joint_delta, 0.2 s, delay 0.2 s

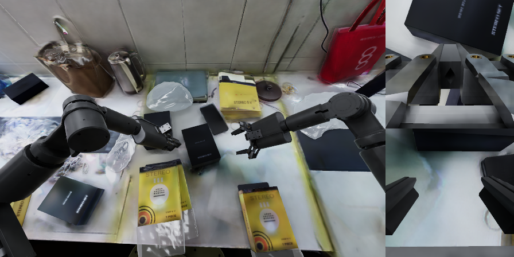R joints -43 61 55 -60 73 82 -95, 538 -253 70, 9 50 -86, 95 20 22, 68. L joints -126 -110 135 -70 -21 82 2, 518 -12 101, 18 -43 -88, -82 -57 11, 0. Camera 288 -99 635, 49 4 -87, 4 -100 -3

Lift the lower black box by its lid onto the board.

R594655493634354515488502 L500496501502500500498500
